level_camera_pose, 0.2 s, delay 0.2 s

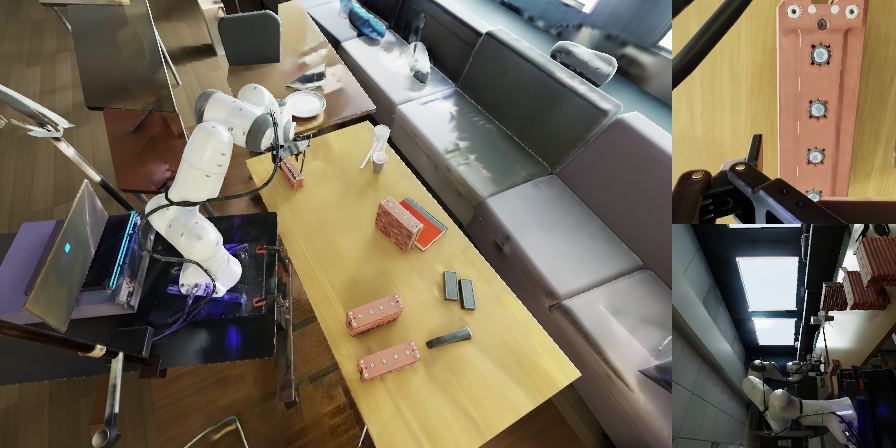R -227 1085 1036, -1 100 -2, -85 -2 -52, 89. Camera 1173, 1 84 54, 100 -1 0
R443771509499600498415498448089

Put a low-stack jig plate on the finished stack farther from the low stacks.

R443780510499600500415499447089
